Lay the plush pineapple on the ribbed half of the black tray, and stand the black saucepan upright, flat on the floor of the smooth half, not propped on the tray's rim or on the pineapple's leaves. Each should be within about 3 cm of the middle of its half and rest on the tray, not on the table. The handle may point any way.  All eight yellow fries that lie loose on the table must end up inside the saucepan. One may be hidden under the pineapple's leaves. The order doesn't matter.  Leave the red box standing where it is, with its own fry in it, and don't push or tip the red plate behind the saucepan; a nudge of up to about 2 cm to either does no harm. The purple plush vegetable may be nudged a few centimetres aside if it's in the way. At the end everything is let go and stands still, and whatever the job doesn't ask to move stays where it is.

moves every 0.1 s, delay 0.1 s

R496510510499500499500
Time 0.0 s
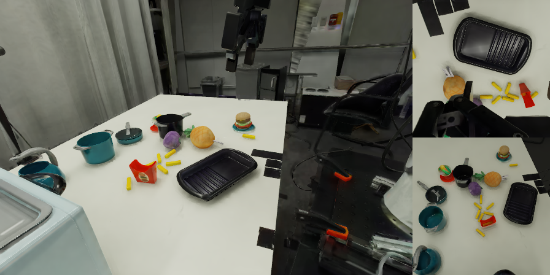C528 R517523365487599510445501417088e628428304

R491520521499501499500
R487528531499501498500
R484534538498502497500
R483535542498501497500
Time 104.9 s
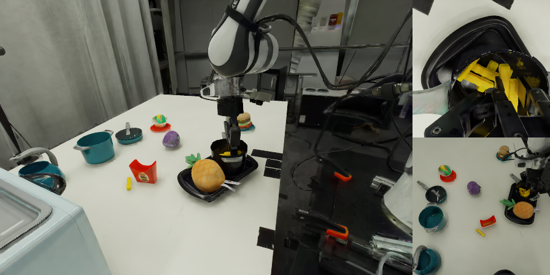C528 R516587377504597478507478403022e576434346

R492513500
R491513500
R491514500
R491512499
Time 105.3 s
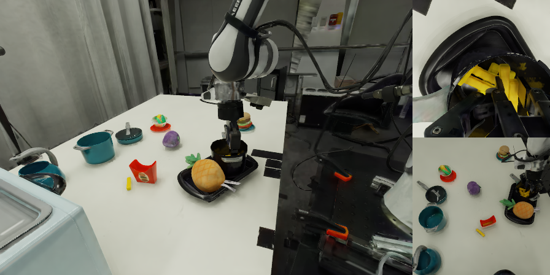C528 R516589377504597478507478403022e575436348

R491510500
R491507500
R491505501
R491504501
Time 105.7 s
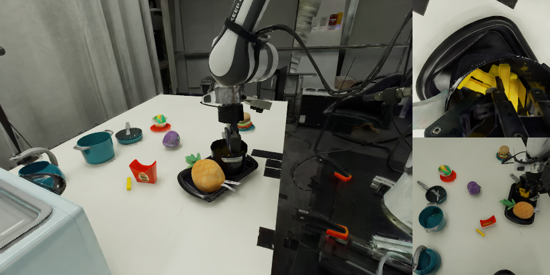C528 R516591377504597478507478403022e574437349

R491503501
R492503501
R494502501
R496501501
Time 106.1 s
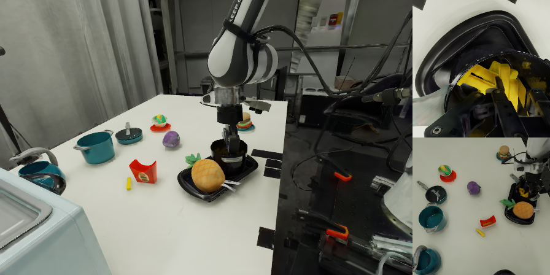C528 R515592376502598478507478403022e573437349

R497500502
R498500502
R499500502
hold
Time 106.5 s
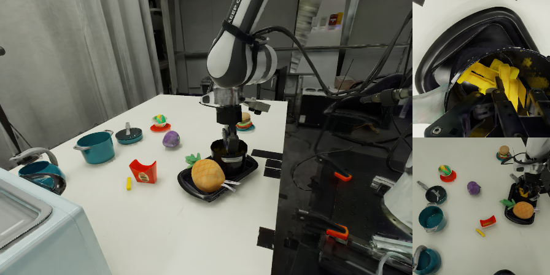C528 R514592377502598478507478403022e573437349

hold
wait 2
R500476504500502500490
R500452508500505501490
R495433508501512503490
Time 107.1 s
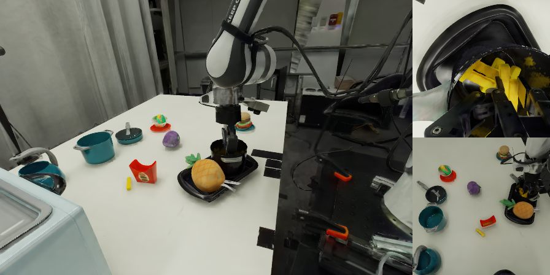C528 R513591377501598479507479403022e574436348

R491420505503519505490
R483433495504522505514
R477451484504522505510
R485474479502516502510
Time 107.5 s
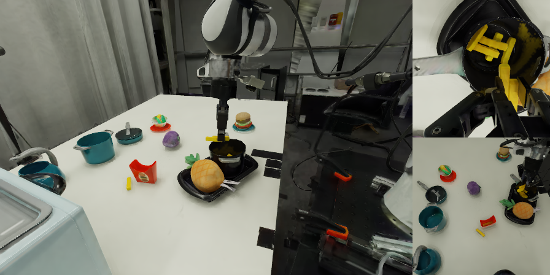C528 R506573382491598482493482402026e581431341

R481489476502515502500
R476497478503516502500
R469500479504519503500
R463501477505520504500
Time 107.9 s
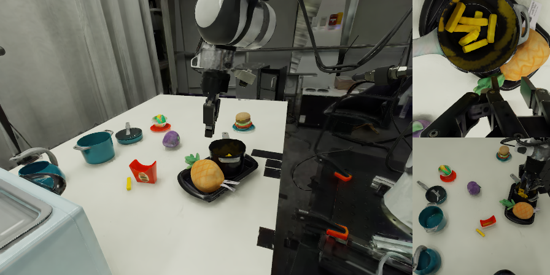C528 R497568376485598486479483404032e582429336

R460502477505520504500
R459503478505520503500
R459503480506519503500
R457502483506519503500
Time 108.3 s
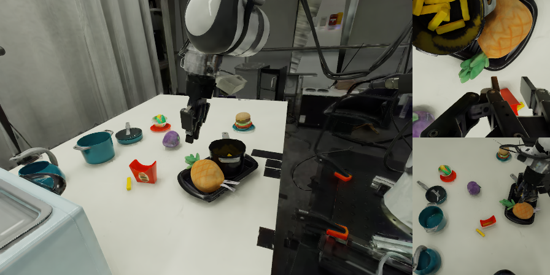C528 R485568369478597493462485409032e579430335

R455502484506520503500
R455502486506520503500
R454502486506520502500
R453503486506520502500
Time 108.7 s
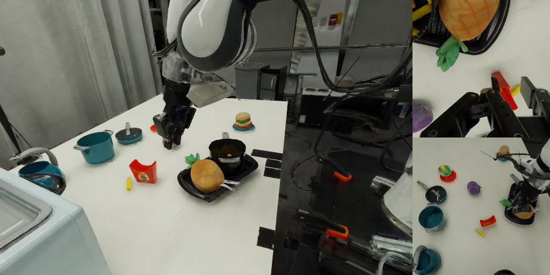C528 R472567363475597503446489416032e573432333

R452503486507520502500
R451503486507520503500
R452504487507520502500
R452505487508520501500
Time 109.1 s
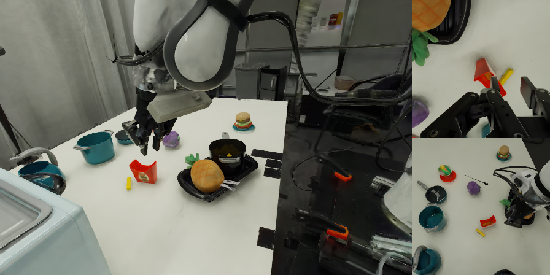C528 R458567357473596513432491428032e564436329

R454511492508520500500
R455517495509520499500
R465529505509520499500
R475539513509520499500
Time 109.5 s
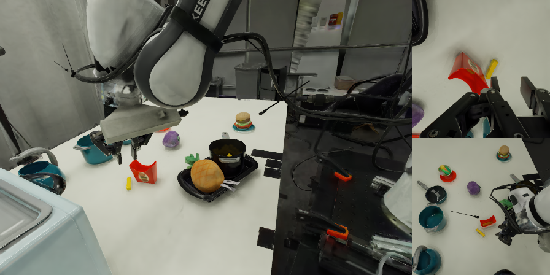C528 R446570351475594523419493441032e555442323

R485532516508515499500
R491531518508514499500
R494526517508513499500
R496523516507513499500
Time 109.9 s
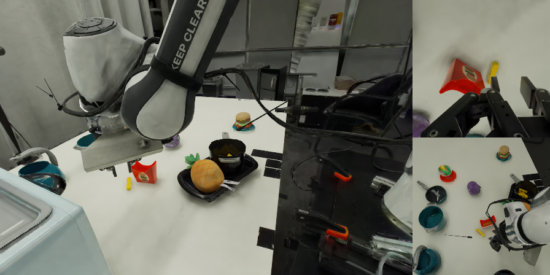C528 R441580354479593531412495453032e546451318

R497518513506510498500
R497516511506509498500
R498513511505507498500
R499511510505507499500
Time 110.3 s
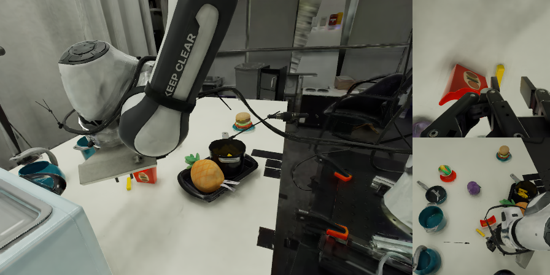C528 R440587356482592535408497461032e542456316

R500509509505506499500
R500508509504506499500
R500508508504505498500
R501508508504505498500
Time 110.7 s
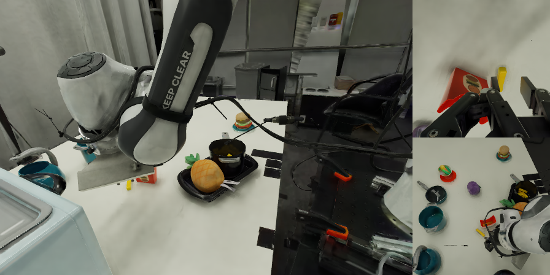C528 R439590357483591537406497465032e539459315

R501506508504505498500
R502504506504504499500
R502501505503504499500
R502499505503503499500
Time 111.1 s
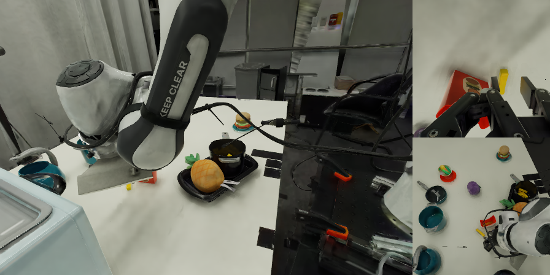C528 R439592358485591539406498467032e538461314

R502498505503503499500
R503498505503503499500
R502499504502502499500
R502500502
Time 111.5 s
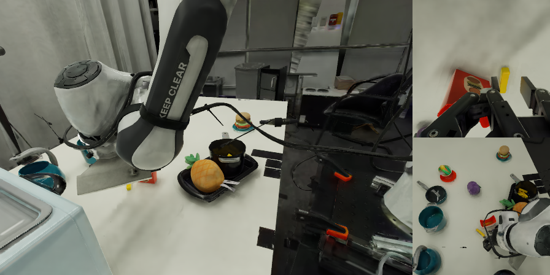C528 R439592359486591540405499469032e538462314

hold
hold
hold
hold
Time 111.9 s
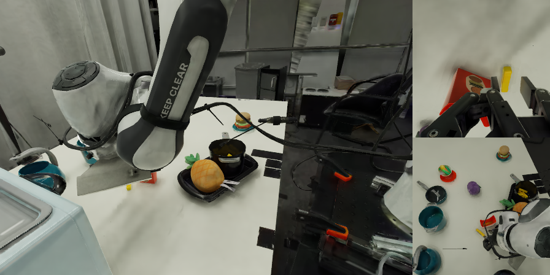C528 R440592359486590541405500469032e538462314

hold
R498507504500501500495
R497513507500501500495
R495517509500502500500
R495519509
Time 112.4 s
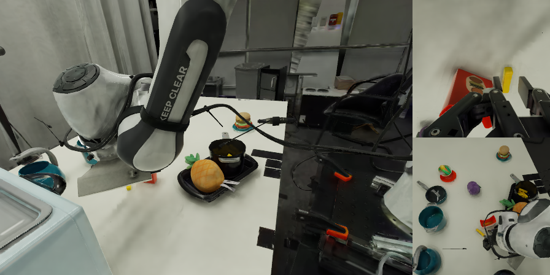C528 R440593360487590542405500470027e537463314

R494517508
R494512506
R494510504
R495509503
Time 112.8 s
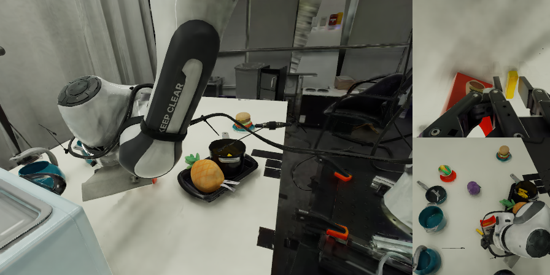C528 R439598363488590543404501471027e535467314

R495510502
R496511502
R495510501
R496508500
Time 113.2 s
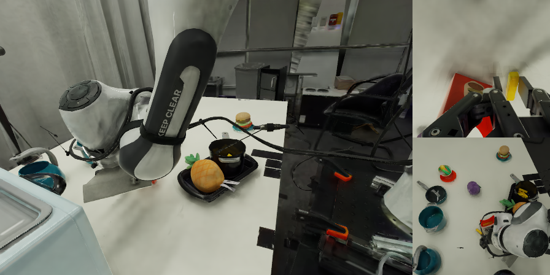C528 R438599364488589543404502471027e534468315

R498508500497501501500
R499507499497501501500
R498505498497501501500
R497504497497501502500
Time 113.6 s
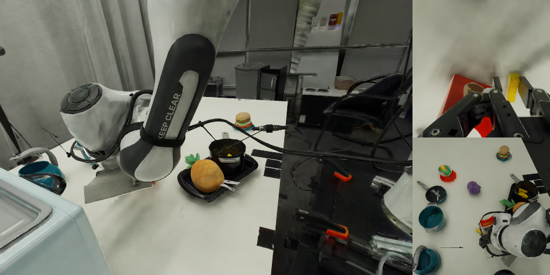C528 R438600365489589544404502471027e534469315

R497503496497501502500
R497502496
R498502497
R499501499
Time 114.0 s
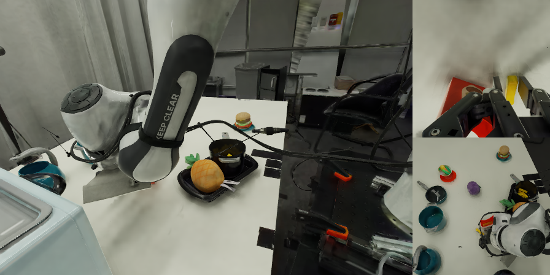C528 R438601364488590542404500473027e533470315

hold
hold
hold
hold
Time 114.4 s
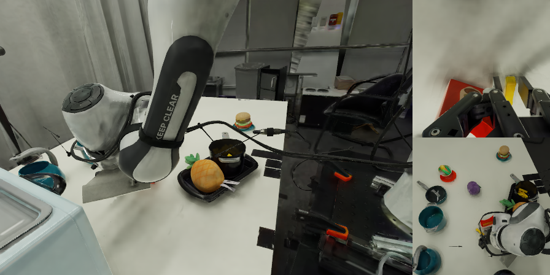C528 R437601364488590542404499473027e533470316

hold
R501499500500499499473
R501499500500499499473
R501499500500499499476
R501498500500500500486
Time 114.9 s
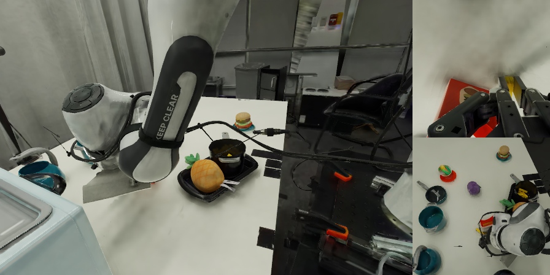C528 R437601364487590542404500472013e533470316

R501498500500500500489
R501498500500500500489
R503480494499500500489
R504462488
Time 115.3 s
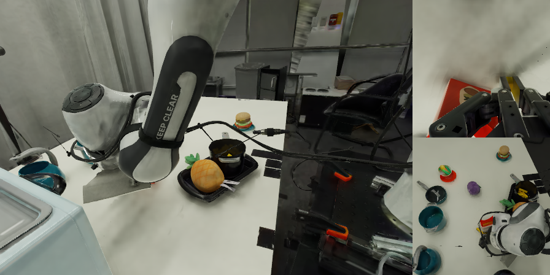C528 R437601364487590541404500472011e534469316

R507440480497500499490
R514424474496501497490
R527419473495501496490
R537420474494501495490
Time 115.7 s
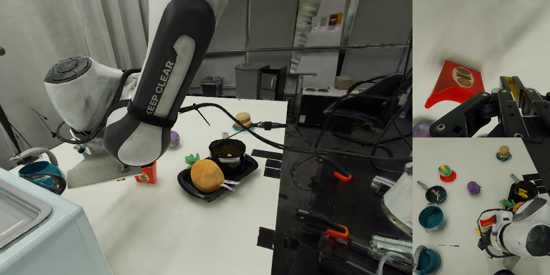C528 R435587361486591540404498471011e538462316

R548439482494501496490
R559459493494501495490
R553481498496501496490
R555494504496501496490
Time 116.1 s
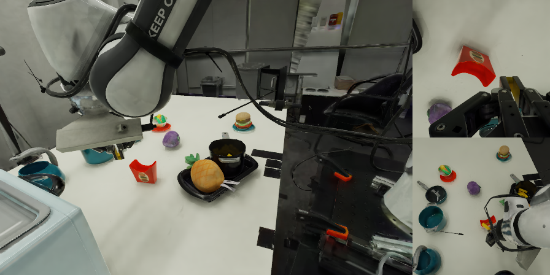C528 R442569357487593535404498471011e549447317

R555498508496501497490
R556499512496501498490
R558497515496500499490
R559495515496500499490
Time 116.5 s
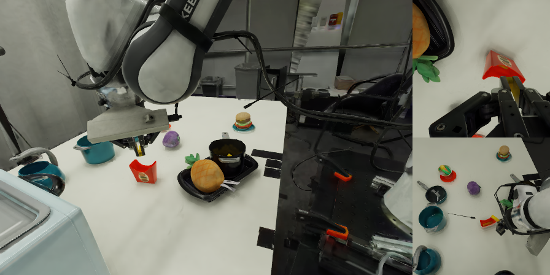C528 R455569360491594532404500472011e556441320

R559494514497500499490
R559494513497500500490
R558495512497499500490
R558495513497499500490
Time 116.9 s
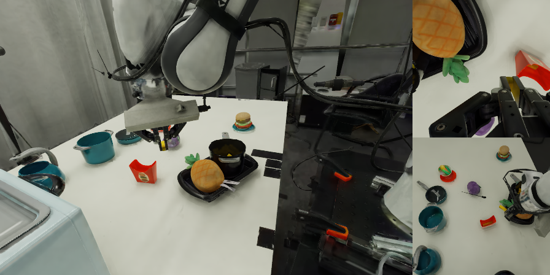C528 R470569365493596528404501473011e564436323

R558496513497499500490
R558496513497499500490
R558496513497499500490
R557497512497499500490
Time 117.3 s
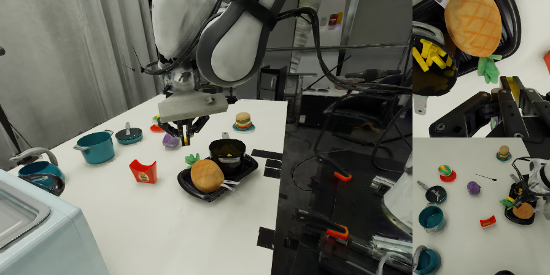C528 R484570371494597525404501473011e572432326

R556498512497498500490
R556499511497498500490
R555500511496499500490
R554506510496499500490
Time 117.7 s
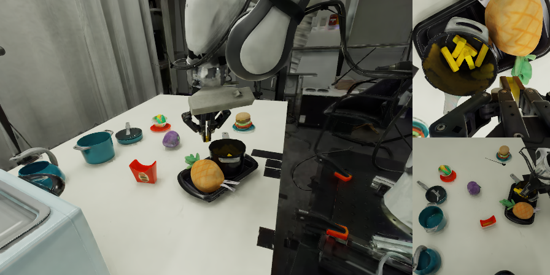C528 R498570376495598522404501473011e580429329

R551510509496499500490
R537509504
R527516500
R518520497
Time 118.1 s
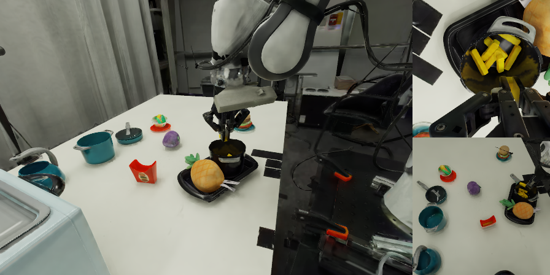C528 R511573380496598518404501472011e584428331

R515524497
R512521499
R509521501
R506519501
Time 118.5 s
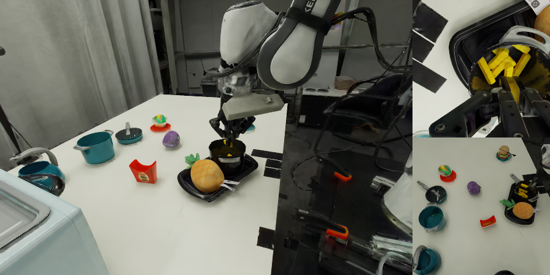C528 R514578380495598518404500471011e582428332

R505518500
R505517499
R504515499
R504514499
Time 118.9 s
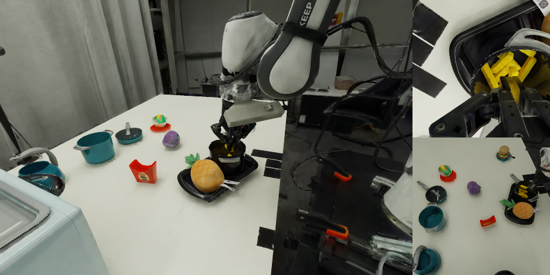C528 R515582380495598518404500471011e577430332

R503514498
R503512498
R502510498
R502507499
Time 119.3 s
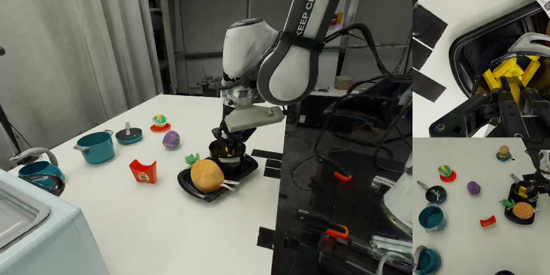C528 R516585380495598518404500471011e574431333

R502504499
R501503500
R501502499499501500514
R501502499499501500510
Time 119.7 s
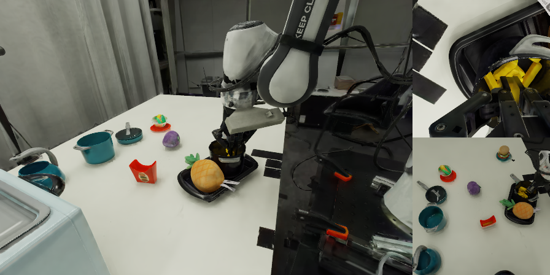C528 R516586380495598518404500471011e573432333

R501502499499500500510
hold
hold
hold
